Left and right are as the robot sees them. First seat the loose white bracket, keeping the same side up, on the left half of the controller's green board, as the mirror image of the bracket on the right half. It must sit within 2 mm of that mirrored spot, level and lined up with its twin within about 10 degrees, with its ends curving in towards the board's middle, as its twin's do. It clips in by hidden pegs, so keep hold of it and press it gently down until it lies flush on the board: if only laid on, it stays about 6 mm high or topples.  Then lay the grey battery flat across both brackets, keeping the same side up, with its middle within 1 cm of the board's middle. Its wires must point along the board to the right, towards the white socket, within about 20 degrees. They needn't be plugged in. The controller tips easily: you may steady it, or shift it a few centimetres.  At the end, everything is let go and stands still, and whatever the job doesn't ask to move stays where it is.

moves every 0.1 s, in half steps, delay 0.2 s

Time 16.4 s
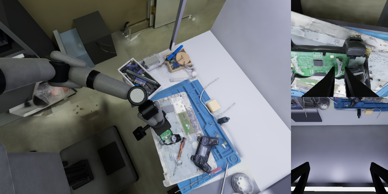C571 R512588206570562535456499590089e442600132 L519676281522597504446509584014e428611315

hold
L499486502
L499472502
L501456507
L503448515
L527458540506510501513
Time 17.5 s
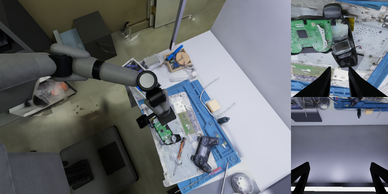C571 R512588206570562535456499590089e442600132 L524669291520598504456505590028e434603315

L537488524503512499500
L529496513503510499510
L525502513503508499510
L520504514501506498506
L519500512501506498500
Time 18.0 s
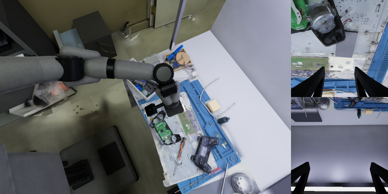C571 R512588206570562535456499590089e442600132 L532670299519598505468501595045e445599309

L518498509
L517496506501504498500
L515496505
L513498509500504500500
L513498509
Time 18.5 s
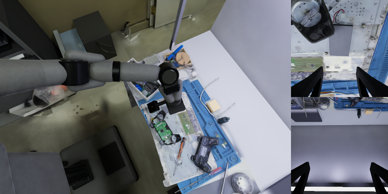C571 R512588206570562535456499590089e442600132 L535673302519598505472500596047e450597305

L513492502
L510488498
L509488500
L505490503
L506490501
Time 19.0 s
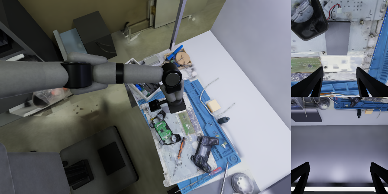C571 R512588206570562535456499590089e442600132 L536674303519598505474500597047e452595302

L505492503
L505492503
L503496499
hold
hold
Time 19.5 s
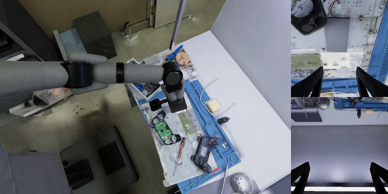C571 R512588206570562535456499590089e442600132 L537673304519598505474500597047e453595302

hold
L498506499
L496512498
L496512498
L496516495
L496518495500502500500
L495516497
L494516495
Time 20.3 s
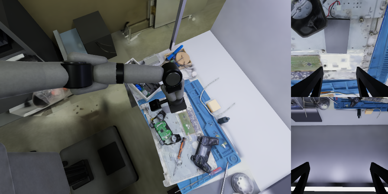C571 R512588206570562535456499590089e442600132 L537674304520598505474500597047e453595302

L494518495
L494520495
L494518495
L494518495
L494518495
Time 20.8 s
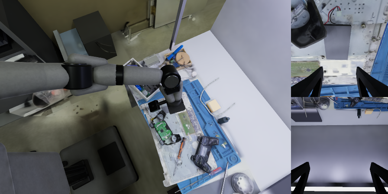C571 R512588206570562535456499590089e442600132 L536677303520598505474500597047e452597302

L494518495
L496518495
L494518495
L494516495
L492516494
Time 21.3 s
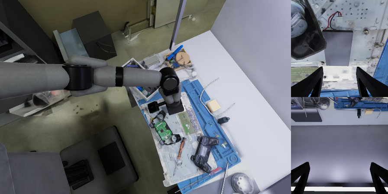C571 R512588206570562535456499590089e442600132 L535680303520598505474500597047e452598302

L494516495
L495516497
L498510499500502500478
L497508496500502500478
L498504495500500500489
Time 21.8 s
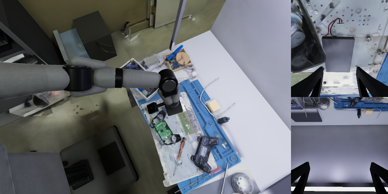C571 R512588206570562535456499590089e442600132 L534682302520598505475500597047e451599301

L497506496502500501492
L498506499502500501492
L497506501502500501493
L498504499
L498504499
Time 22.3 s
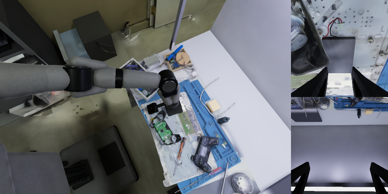C571 R512588206570562535456499590089e442600132 L534682302520598504475501597033e452599301

L497504501
L498504499
hold
L497504501
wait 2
L505488503
L514472507
L521440508500492500490
L527410509499484497490
L520404506500468496490
L502418501499454497490
